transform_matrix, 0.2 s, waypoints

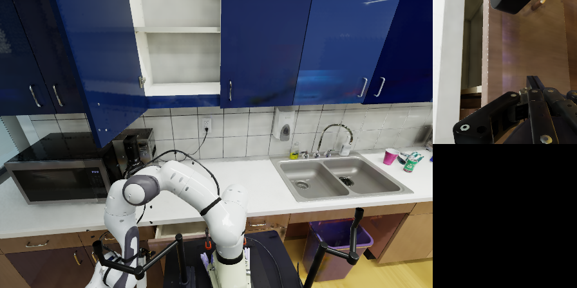R 185 369 106, 74 -52 -44, -52 -1 -86, 0. Camera -518 126 1120, 87 -12 -47, -14 -99 0
matrix: -0.440 -0.515 0.735 0.185 -0.856 -0.006 -0.517 0.369 0.270 -0.857 -0.439 0.106; gripper: 0.000

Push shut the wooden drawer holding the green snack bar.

matrix: -0.501 -0.483 0.718 0.208 -0.815 -0.015 -0.579 0.365 0.291 -0.875 -0.386 0.059
